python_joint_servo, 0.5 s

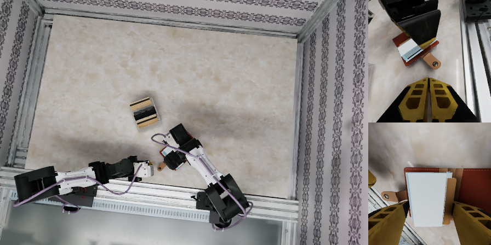R joints 38 88 44 -39 -17 -8, 167 -106 25, -9 28 -95, 73 -64 -26, 72. L joints -66 81 17 24 4 13, 112 0 35, 23 -73 -64, -97 -18 -14, 0. Camera 55 -150 1451, 18 2 -98, 11 -99 0
right.servo_j([0.670, 1.542, 0.771, -0.680, -0.290, -0.132])
right.gripper.move(0.072)
left.servo_j([-1.147, 1.414, 0.299, 0.421, 0.069, 0.229])
left.gripper.move(0.000)

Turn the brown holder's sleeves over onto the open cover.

right.servo_j([0.838, 1.516, 0.737, -0.630, -0.037, 0.003])
right.gripper.move(0.070)
